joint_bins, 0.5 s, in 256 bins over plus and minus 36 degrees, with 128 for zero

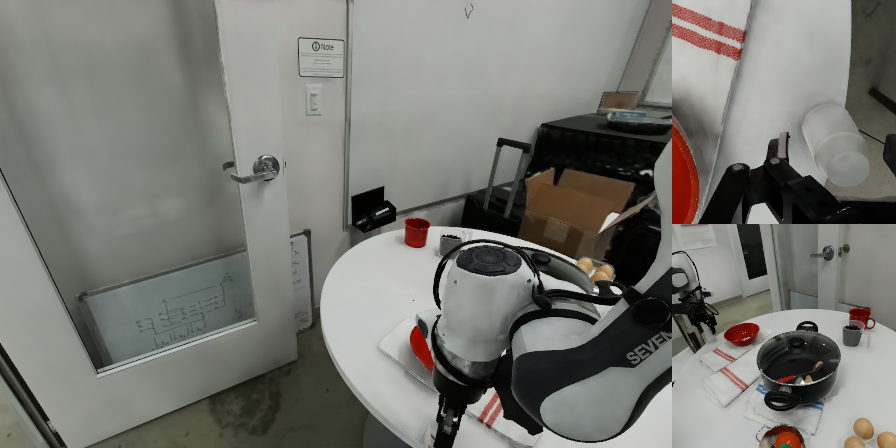R joints 41 63 -4 -96 7 158 6, 498 369 50, -1 -2 -100, -45 89 -1, 68. Camera 345 714 602, 71 -53 -46, -59 -81 1

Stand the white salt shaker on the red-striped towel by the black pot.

128 128 128 129 127 127 128 207
